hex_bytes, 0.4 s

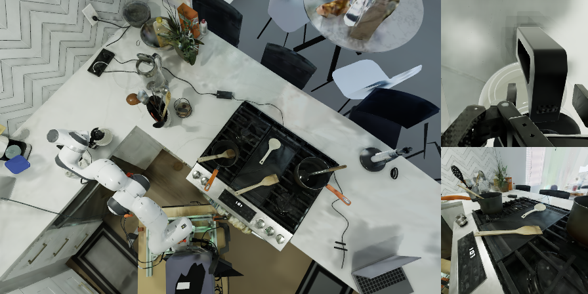R -835 1398 388, -2 98 19, -79 -14 60, 53. Camera 1491, 0 97 24, 100 0 0

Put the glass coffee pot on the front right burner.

8037F88018008008006E0
